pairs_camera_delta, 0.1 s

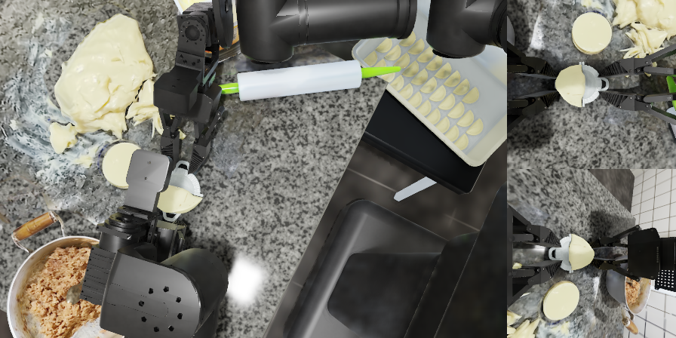R -117 -10 741, -18 83 53, -97 -24 4, 24. L -144 94 731, 5 -3 100, 97 24 -5, 23. Camera 752, 0 -19 -98

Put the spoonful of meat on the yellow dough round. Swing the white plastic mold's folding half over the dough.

R: position x=+0 y=-1 z=+0 rotation rx=+0.3 ry=+0.2 rz=+0.0 grip=+13 | L: position x=+0 y=+0 z=+0 rotation rx=+0.0 ry=+0.0 rz=-0.1 grip=+13
